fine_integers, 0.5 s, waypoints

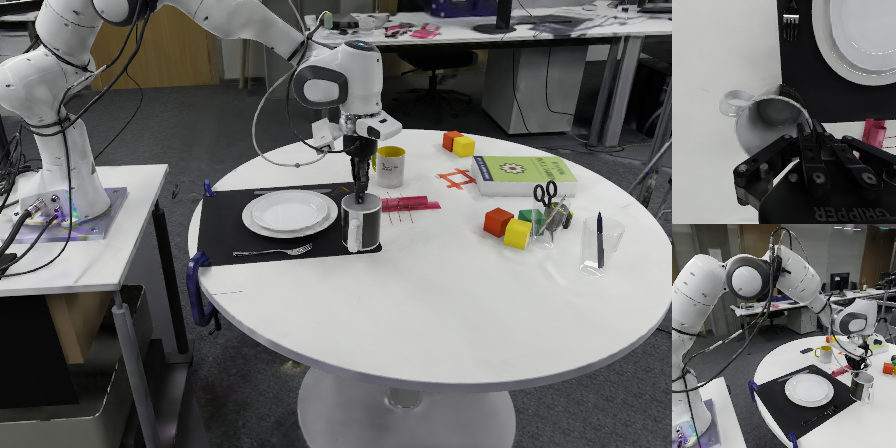R 684 -163 126, 1 0 -100, 0 100 0, 6. Camera 549 -1298 734, 6 86 -51, 100 -7 0
68428,-16340,12631,-35,31333,69,598

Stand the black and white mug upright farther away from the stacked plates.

72423,-22331,9174,-67,31335,68,14
